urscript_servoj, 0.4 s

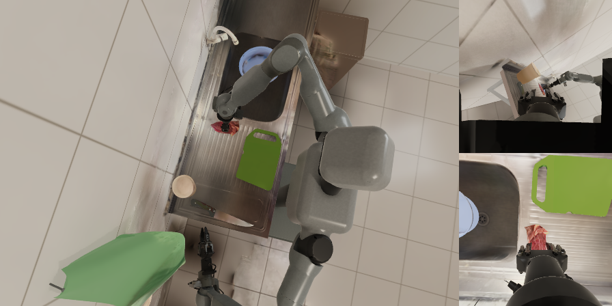R joints 66 57 -132 102 -18 35 -27, 438 -252 169, 1 -1 -100, -8 100 -1, 51. L joints 134 15 -54 -83 -114 7 70, 407 283 271, 35 -93 -14, -45 -29 84, 35. Camera 315 160 1578, 5 -19 -98, -97 -25 0
servoj([1.1469, 0.9864, -2.3062, 1.7781, -0.3194, 0.6090, -0.4681]) # right
rq_move(109) # right
servoj([2.3321, 0.2564, -0.9373, -1.4558, -1.9925, 0.1248, 1.2182]) # left
rq_move(154) # left

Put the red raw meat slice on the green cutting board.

servoj([1.1357, 0.9869, -2.3080, 1.7702, -0.3034, 0.6024, -0.4685]) # right
rq_move(9) # right
rq_move(153) # left
